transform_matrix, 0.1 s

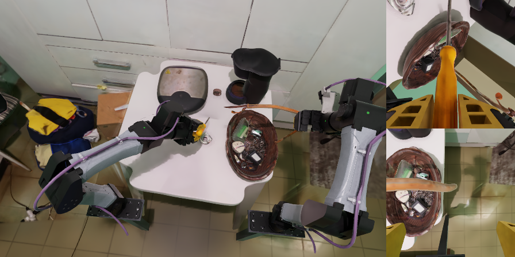R 273 -361 311, 44 0 -90, -1 -100 0, 93. L 268 10 213, 40 -71 -58, 69 -19 70, 20. Camera -138 8 965, 48 3 -88, 9 -100 1
right matrix: 0.900 -0.010 0.435 0.273 -0.010 -1.000 -0.003 -0.361 0.435 -0.002 -0.900 0.311; gripper: 0.093
left matrix: 0.609 0.687 0.397 0.268 0.678 -0.190 -0.710 0.010 -0.412 0.702 -0.581 0.213; gripper: 0.020

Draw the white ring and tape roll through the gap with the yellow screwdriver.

right matrix: 0.900 -0.010 0.436 0.273 -0.010 -1.000 -0.003 -0.361 0.436 -0.002 -0.900 0.312
left matrix: 0.604 0.695 0.391 0.279 0.678 -0.190 -0.710 0.008 -0.419 0.694 -0.586 0.213; gripper: 0.000
